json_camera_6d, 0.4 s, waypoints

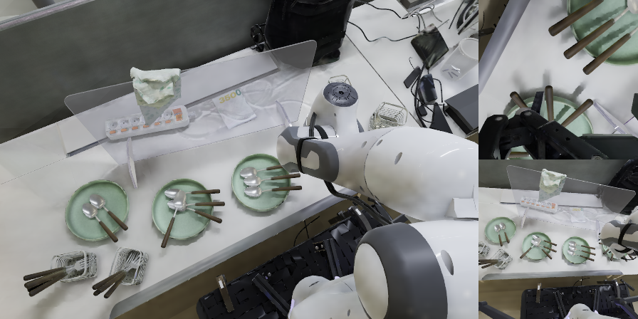R 205 -12 935, -1 36 93, -85 -49 18, 89. Camera 1039, 0 -38 -92
{"arm": {"position": [0.205, -0.012, 0.935], "rotation": [-0.525, 0.794, -0.307, -0.851, -0.492, 0.183], "gripper": 0.089}}

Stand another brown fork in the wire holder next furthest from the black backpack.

{"arm": {"position": [0.275, -0.045, 0.964], "rotation": [-0.478, 0.858, -0.188, -0.875, -0.447, 0.186], "gripper": 0.089}}
